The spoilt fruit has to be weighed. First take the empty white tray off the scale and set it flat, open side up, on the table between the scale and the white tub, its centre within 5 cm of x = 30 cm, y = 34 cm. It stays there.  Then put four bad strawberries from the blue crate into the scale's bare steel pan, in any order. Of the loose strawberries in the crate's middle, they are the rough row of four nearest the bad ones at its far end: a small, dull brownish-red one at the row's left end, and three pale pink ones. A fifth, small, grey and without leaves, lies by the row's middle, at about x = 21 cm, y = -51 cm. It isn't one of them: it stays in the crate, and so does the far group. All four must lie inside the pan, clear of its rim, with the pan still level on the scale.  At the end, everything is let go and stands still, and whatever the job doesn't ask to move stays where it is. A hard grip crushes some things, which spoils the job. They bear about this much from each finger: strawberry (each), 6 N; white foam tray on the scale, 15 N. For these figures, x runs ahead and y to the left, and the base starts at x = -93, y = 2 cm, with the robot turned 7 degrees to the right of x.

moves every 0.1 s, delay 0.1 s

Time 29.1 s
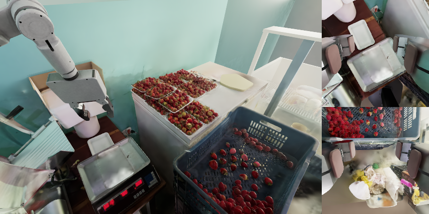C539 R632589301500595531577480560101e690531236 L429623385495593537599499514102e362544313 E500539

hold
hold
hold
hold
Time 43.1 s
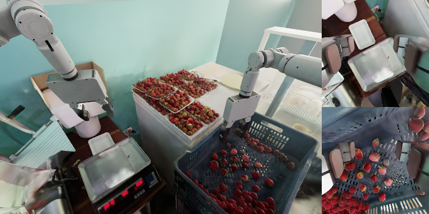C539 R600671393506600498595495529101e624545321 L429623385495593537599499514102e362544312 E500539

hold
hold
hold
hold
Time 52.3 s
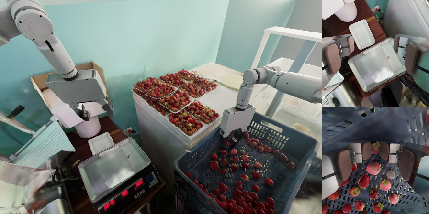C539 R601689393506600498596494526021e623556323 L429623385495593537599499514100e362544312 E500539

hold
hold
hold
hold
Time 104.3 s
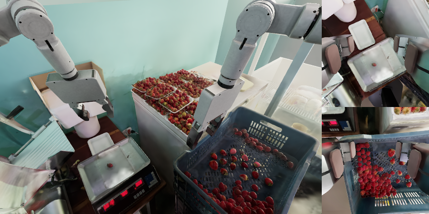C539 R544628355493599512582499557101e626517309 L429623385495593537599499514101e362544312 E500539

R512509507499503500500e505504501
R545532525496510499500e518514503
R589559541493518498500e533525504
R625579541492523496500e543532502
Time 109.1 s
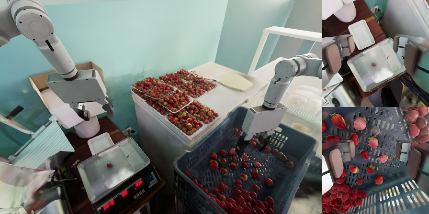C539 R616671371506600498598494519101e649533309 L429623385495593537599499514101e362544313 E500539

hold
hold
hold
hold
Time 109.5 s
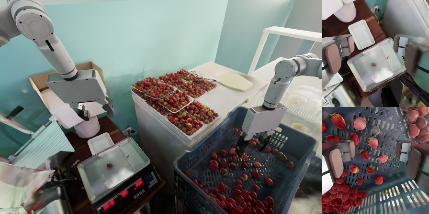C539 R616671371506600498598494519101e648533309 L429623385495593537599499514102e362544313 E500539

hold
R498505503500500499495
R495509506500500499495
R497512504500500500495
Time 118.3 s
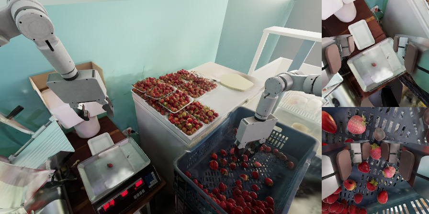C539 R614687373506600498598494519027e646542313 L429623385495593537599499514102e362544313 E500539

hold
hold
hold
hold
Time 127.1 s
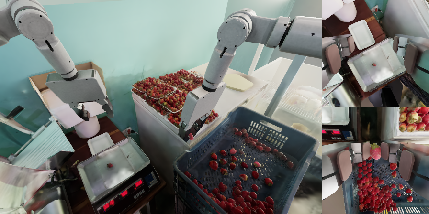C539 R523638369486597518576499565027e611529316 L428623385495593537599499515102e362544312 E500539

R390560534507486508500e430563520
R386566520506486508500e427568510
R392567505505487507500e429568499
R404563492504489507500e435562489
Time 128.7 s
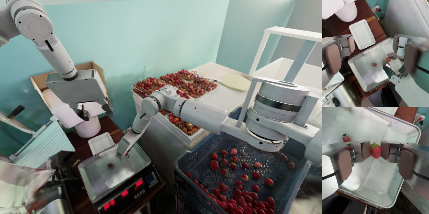C538 R452676374463590523553501585027e567568314 L429618385495593537599499514102e362538313 E500539

Re499490501
Re499490501
Re499489501
Re499490501
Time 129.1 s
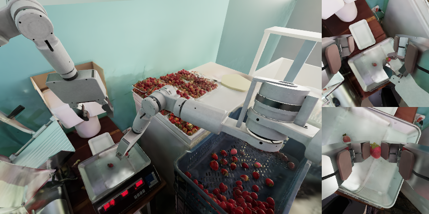C538 R452676374463590523553501585027e567568314 L429618385495593537599499514101e362538313 E500539

R500505500501501500500
R499509500
R499512499
R499513499
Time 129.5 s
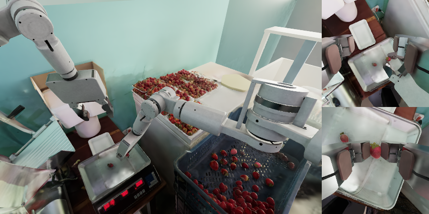C538 R453679375463590524554499584027e567570314 L429618385495593537599499514101e362538313 E500539

R499509499499500500512
R499506498499500500512
R499501498500500501514e502500501
R500498499500500500510e503497502
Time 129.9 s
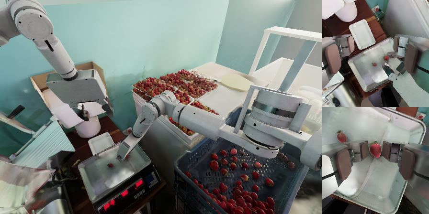C538 R452682374463590523554501584045e566573313 L429618385495593537599499514102e362538313 E500539

R501493501
R499488500
R499486500500500501523
R500486500500500501521
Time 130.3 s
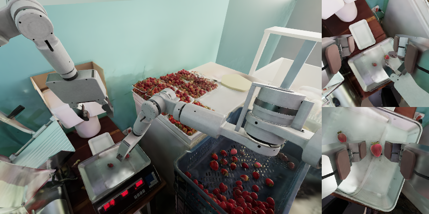C538 R452678375463590524554500584061e567571314 L429618385495593537599499514100e362538313 E500539

R500487501500500500538
R500487501500500500530
R499486500500500500511
R500486500
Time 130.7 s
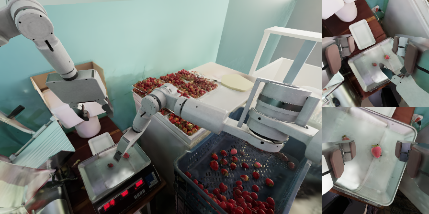C538 R452673375463590524554500584100e568569314 L429618385495593537599499514102e362538313 E500539

R500492500e501502501
R499497500e501505500
hold
hold
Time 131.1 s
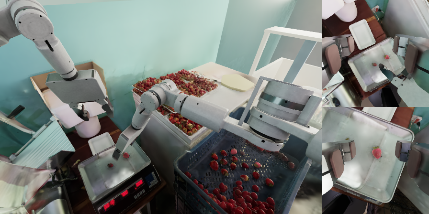C538 R452670375463590524555500584100e568568314 L429618385495593537599499514100e362538313 E500539

hold
hold
hold
hold
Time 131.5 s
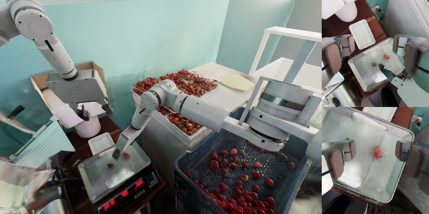C538 R452670375463590524555500584100e568568314 L429618385495593537599499514102e362538313 E500539

hold
hold
R503497501e504498502
R513487507500503500500e511490506
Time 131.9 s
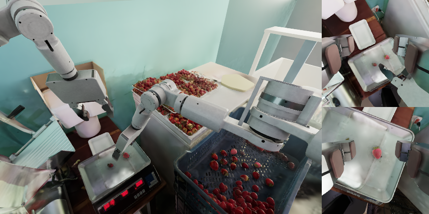C538 R452670375463590524554501584101e570566315 L429618385495593537599499514100e362538313 E500539

R527475513499508500500e522480511
R542464517498511499500e531469514
R556456516497513499500e540459514
R568452511496515498500e548451512
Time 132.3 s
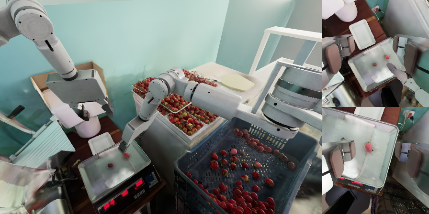C539 R468657379466591525567504574101e581556319 L429618385495593537599499514102e362538313 E500539

R581452503495518497500e552445506
R589453493493520496500e555442499
R595456484492521495500e556441491
R595460475492522495500e554444484
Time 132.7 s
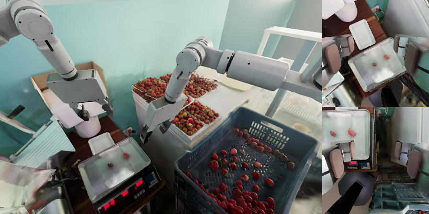C539 R503638374479595522585508551101e602534319 L429618385495593537599499514101e362538313 E500539

R591465467492522494500e551449479
R581470464492520495500e545457476
R566476465493517496500e539465476
R550482472495513497500e530475480
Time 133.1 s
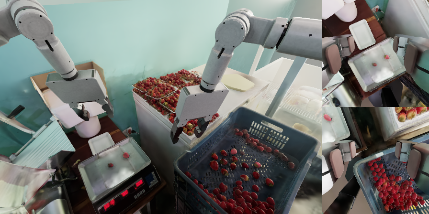C539 R537626359491599514597506523101e620517312 L430618385495593537599499514101e362538313 E500539

R529489482497508499500e518486487
R512496494499503500500e508494494
R503499500
hold
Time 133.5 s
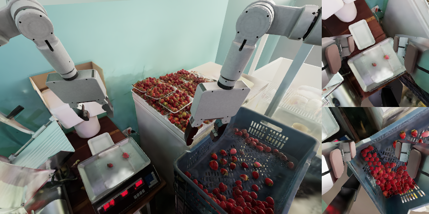C539 R544629355493599511598505517101e626517309 L429623385495593537599499514102e362544312 E500539

hold
hold
hold
hold
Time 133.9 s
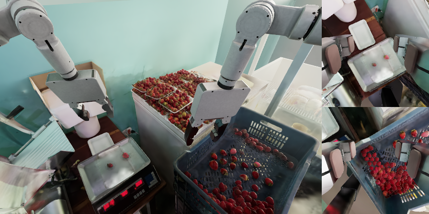C539 R544629355493599512598505517101e626517309 L428623385495593537599499515100e362544312 E500539

hold
hold
hold
hold
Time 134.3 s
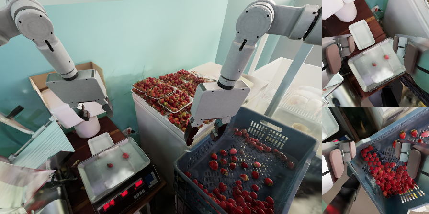C539 R544629355493599512598505517101e626517309 L428623385495593537599499515102e362544312 E500539

hold
R515508507499506500500e507502499
R557530523497520499500e527508497
R610556533495535498500e550517492
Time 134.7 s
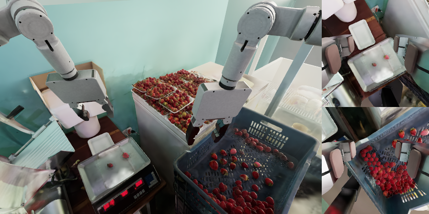C539 R552634359494599511600505505101e632518308 L428623385495593537599499515100e362544312 E500539

R650575524492545497500e564523486
R597548509495528497500e539515490
R596547495495526496500e536514487
R614557485494532496500e542516482
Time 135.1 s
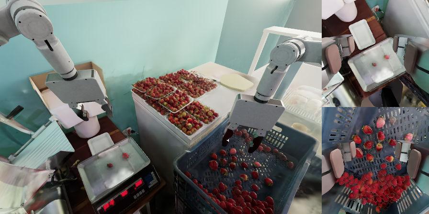C539 R599657366502600504590500456100e650525303 L429623385495593537599499514102e362544313 E500539

R600548479495526496500e535514483
R541519488498510498500e515505492
R507503497
hold
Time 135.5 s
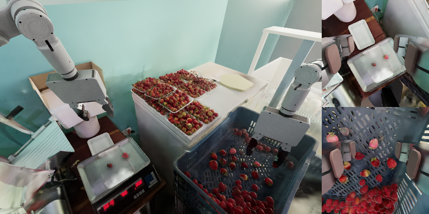C539 R626670360507600498577493437101e659528299 L429623385495593537599499514100e362544313 E500539

hold
hold
hold
hold
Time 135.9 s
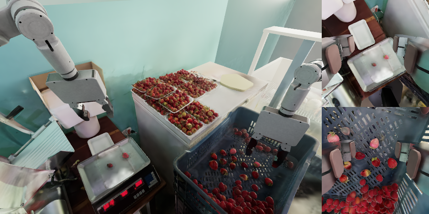C539 R626670360507600498577493437101e659528299 L429623385495593537599499514102e362544313 E500539

hold
hold
hold
hold
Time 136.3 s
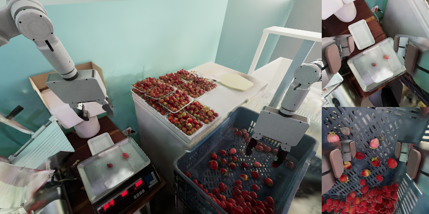C539 R626670360507600498577493437101e659528299 L429623385495593537599499514100e362544313 E500539

hold
hold
hold
hold
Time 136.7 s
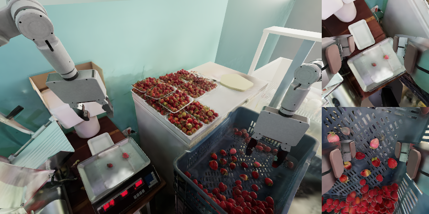C539 R626670360507600498577493437101e659528299 L429623385495593537599499514102e362544313 E500539

hold
hold
hold
hold
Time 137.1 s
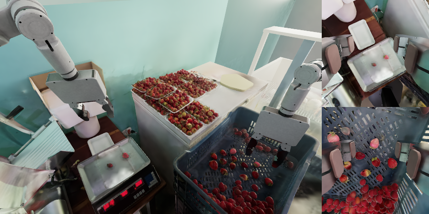C539 R626670360507600498577493437101e659528299 L429623385495593537599499514101e362544313 E500539

hold
hold
hold
hold
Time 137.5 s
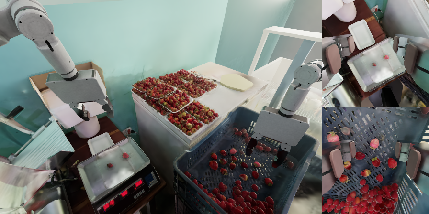C539 R626670360507600498577493437101e659528299 L429623385495593537599499514101e362544313 E500539

hold
hold
hold
hold
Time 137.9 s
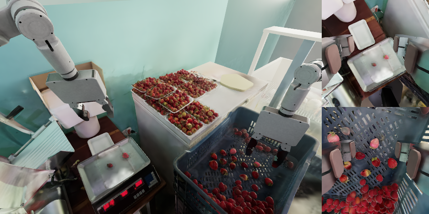C539 R626670360507600498577493437101e659528299 L429623385495593537599499514102e362544313 E500539

hold
hold
hold
hold
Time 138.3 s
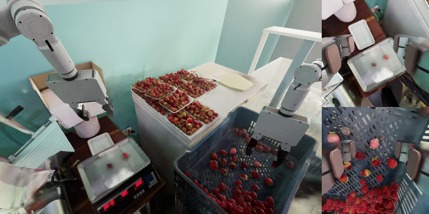C539 R626670360507600498577493437101e659528299 L429623385495593537599499514100e362544313 E500539

hold
hold
hold
hold
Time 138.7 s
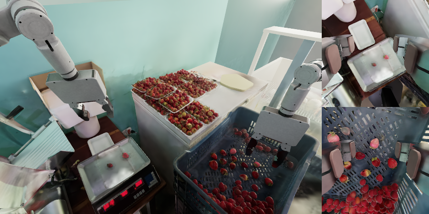C539 R626670360507600498577493437101e659528299 L429623385495593537599499514102e362544313 E500539

hold
hold
hold
hold
